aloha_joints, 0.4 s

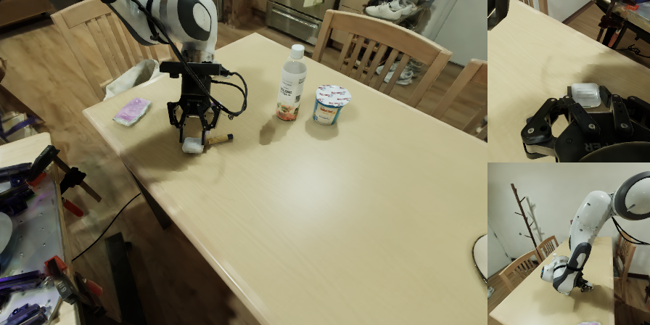R joints 12 44 7 -101 -31 100 -17, 477 47 27, -43 -60 -67, -82 58 0, 52. Camera 359 -421 516, 31 54 -78, 87 -50 0
[0.210, 0.771, 0.130, -1.762, -0.536, 1.752, -0.290, 0.60]

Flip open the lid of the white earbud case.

[0.118, 0.617, 0.162, -1.963, -0.518, 1.986, -0.311, 0.48]
